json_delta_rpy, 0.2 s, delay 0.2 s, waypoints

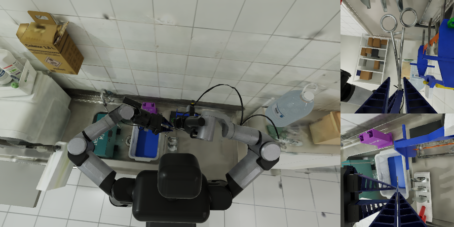R 337 -26 413, 32 40 -86, -15 -87 -46, 4. L 330 3 388, -16 -83 -54, 99 -10 -13, 25. Camera 53 12 1326, 37 0 -93, 2 -100 1

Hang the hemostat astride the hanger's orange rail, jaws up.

{"right": {"position": {"x": -0.1, "y": -0.2, "z": -0.6}, "rotation": {"roll": 0.0, "pitch": 0.0, "yaw": -0.2}, "grip": 0.00}, "left": {"position": {"x": 8.4, "y": 30.7, "z": 16.9}, "rotation": {"roll": 0.1, "pitch": -0.5, "yaw": 0.4}, "grip": 0.25}}
